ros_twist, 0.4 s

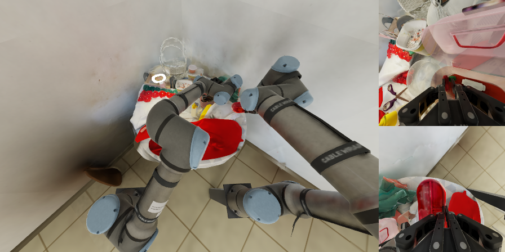R 464 -377 191, 4 -1 -100, -100 -2 -4, 5. L 664 -156 47, 26 45 -85, 29 -88 -38, 21. Camera 78 -5 762, 46 -4 -89, -3 -100 3

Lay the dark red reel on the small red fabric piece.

right_twist: {linear: {x: 0.000, y: 0.000, z: 0.000}, angular: {x: 0.00, y: 0.00, z: 0.00}}
right_gripper: {position: 0.000}
left_twist: {linear: {x: 0.004, y: 0.008, z: -0.014}, angular: {x: 0.00, y: 0.00, z: 0.00}}
left_gripper: {position: 0.021}
